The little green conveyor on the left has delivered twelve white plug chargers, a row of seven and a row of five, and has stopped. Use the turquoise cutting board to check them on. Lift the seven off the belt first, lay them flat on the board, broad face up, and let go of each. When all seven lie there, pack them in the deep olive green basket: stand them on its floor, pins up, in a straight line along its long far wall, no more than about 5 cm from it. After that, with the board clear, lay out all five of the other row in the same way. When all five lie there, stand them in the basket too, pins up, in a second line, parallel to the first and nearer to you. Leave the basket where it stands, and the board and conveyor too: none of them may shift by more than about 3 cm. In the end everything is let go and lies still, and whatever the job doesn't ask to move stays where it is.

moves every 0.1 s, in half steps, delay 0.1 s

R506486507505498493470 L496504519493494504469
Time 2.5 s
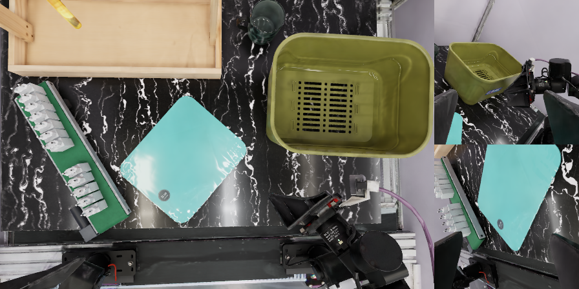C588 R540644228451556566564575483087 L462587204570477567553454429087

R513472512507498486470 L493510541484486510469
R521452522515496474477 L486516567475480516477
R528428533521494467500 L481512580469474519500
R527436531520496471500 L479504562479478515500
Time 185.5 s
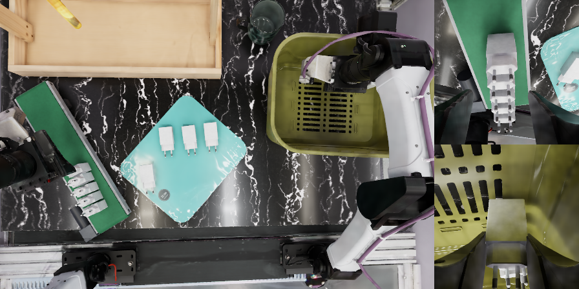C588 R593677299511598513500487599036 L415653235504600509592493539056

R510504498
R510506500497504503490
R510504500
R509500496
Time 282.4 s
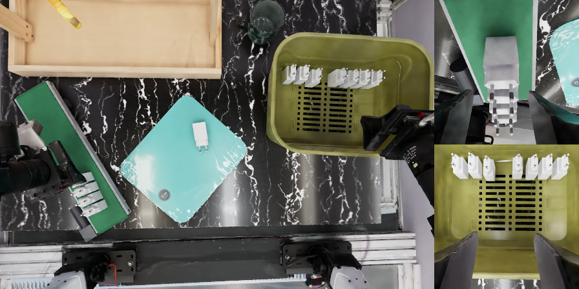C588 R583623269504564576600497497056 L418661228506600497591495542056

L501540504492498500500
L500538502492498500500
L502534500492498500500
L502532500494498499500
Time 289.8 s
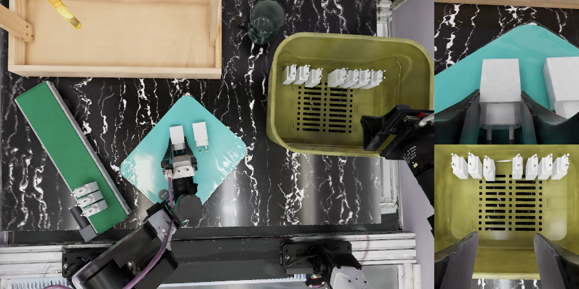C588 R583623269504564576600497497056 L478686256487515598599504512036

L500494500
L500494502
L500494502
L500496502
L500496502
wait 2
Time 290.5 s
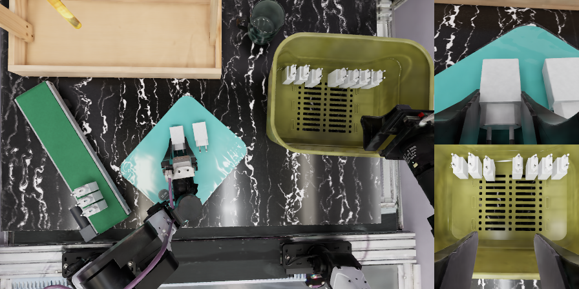C588 R583623269504564576600497497056 L478685256487514598599503513036

hold
L500502500
L500504500
L498504500500498498516
L498506500500498500516
L498506500500500500514
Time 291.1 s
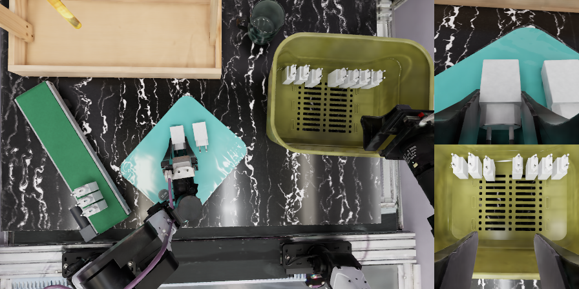C588 R583623269504564576600497497056 L478685256487514598599503513049

L498508498
L498510498
L497510497
L497510497
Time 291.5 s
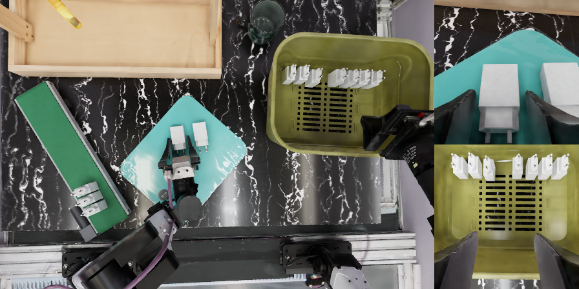C588 R583623269504564576600497497056 L479685257487513598599502513050

L497464497497500505500
L495418497495500505500
L481394498489500506500
L467380501484502503500
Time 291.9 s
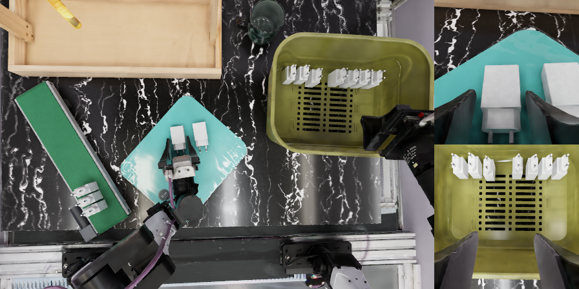C588 R583623269504564576600497497056 L479677257487514598599502513050

L443416500473502506500
L422464499457504511500
L406498492445504512506
L406510484439504509506
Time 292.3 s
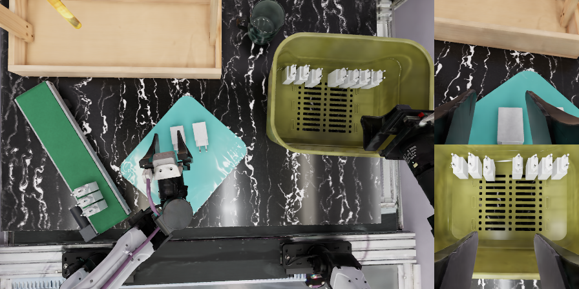C588 R583623269504564576600497497056 L471660259486521597599500515052

L436518481450506505500
L441512474449506499500
L435514467446504496500
L438508471452502496500
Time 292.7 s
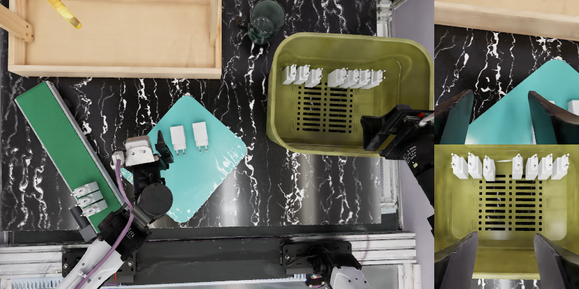C588 R583623269504564576600497497056 L460660258486542590599504514056

L433490466455498490500
L435490455452500488500
L439496456455500490500
L432490450454496488500
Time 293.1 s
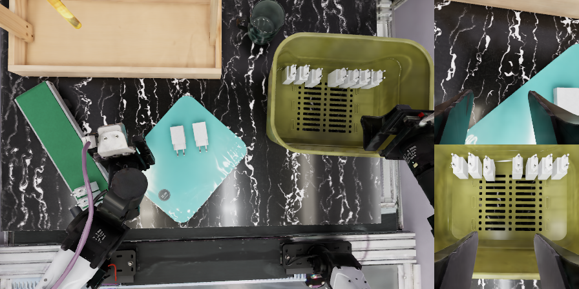C588 R583623269504564576600497497056 L449656256485558580598502518056

L434488441452498486500
L444490443458498487500
L441486435456496485500
L441486427453498484500
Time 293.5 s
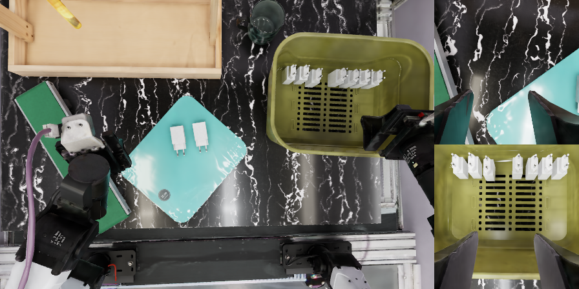C588 R583623269504564576600497497056 L439654251485572568598500522056

L451488435460498484500
L447488428457496483500
L451490417453498482500
L464490428462500484500
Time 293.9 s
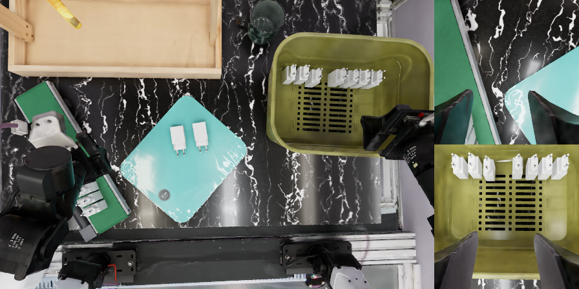C588 R583623269504564576600497497056 L430652245488584552596497528056

L461492425457498483500
L472504420455500481500
L478504429459500482500
L481508431461498482500
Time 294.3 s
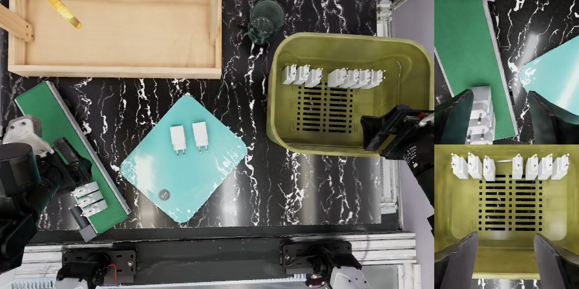C588 R583623269504564576600497497056 L423650238491592538594495534056

L494510434463500482500
L496508437465500481500
L498506443470500484500
L501504451474500485500
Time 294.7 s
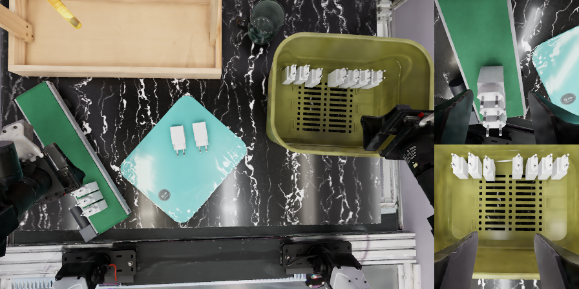C588 R583623269504564576600497497056 L420652232496597524592495538056

L505502456477500487500
L505502460479500486500
L506502462480500486500
L505502460480500486500
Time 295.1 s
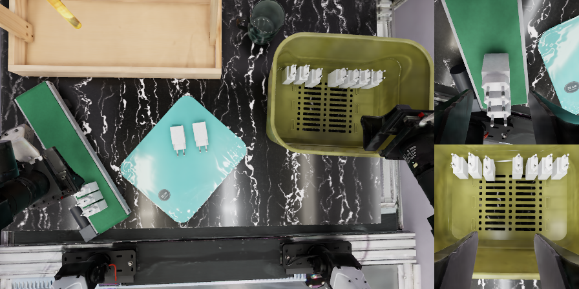C588 R583623269504564576600497497056 L420653228500599516592494539056

L507500466483500489500
L506498470488500490500
L507496476490502492500
L505494478492502493500
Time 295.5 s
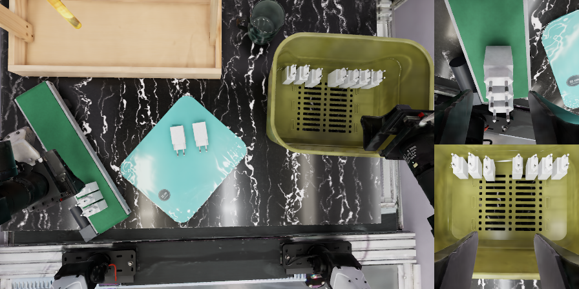C588 R583623269504564576600497497056 L420654226502599512591493540056

L506494480492502493500
L506494480492502493500
L504494483495502495500
L504496489
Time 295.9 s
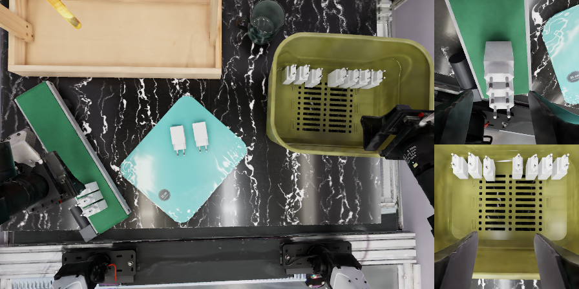C588 R583623269504564576600497497056 L420653225504599510591493540056

L503498493
hold
hold
hold
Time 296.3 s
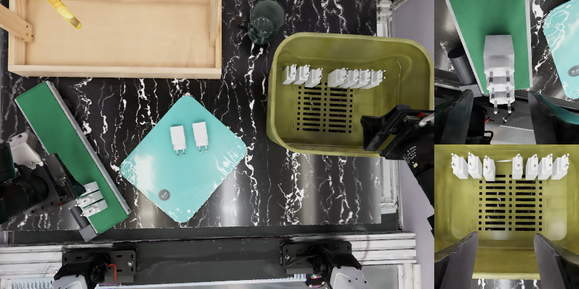C588 R583623269504564576600497497056 L421653224505600508592492539056

hold
L502526498492502500500
L503548495485504499500
L505566493481506498500
L504574491479508498500
L503568495481506498500
L502556502485504499500
